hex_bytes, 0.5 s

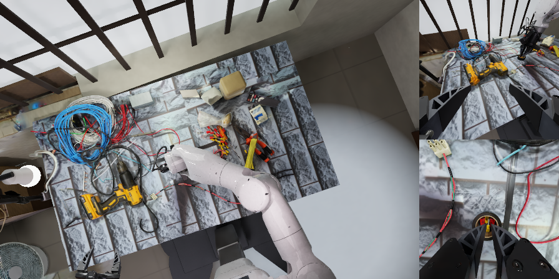R -124 1437 21, -13 99 -5, -38 0 92, 10. L -385 1276 -305, 1 61 80, 100 2 -3, 90. Camera 1464, 0 100 8, 100 0 0

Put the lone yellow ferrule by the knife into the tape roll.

7BC7E86F98077DB824DFD800800800800800800000
